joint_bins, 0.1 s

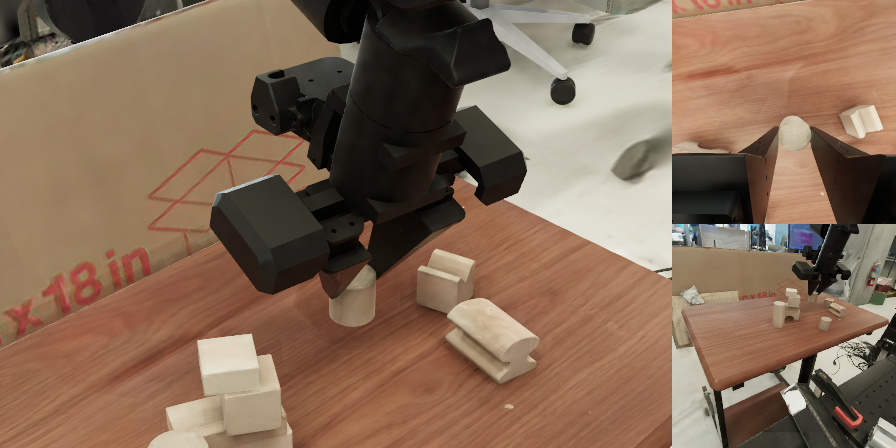R joints -6 133 116 -55 0 0, 521 -56 63, 30 -3 -95, -10 -100 0, 26. Camera 112 319 457, 63 -56 -54, -66 -75 0

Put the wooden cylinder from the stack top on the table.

126 130 127 130 127 127 66
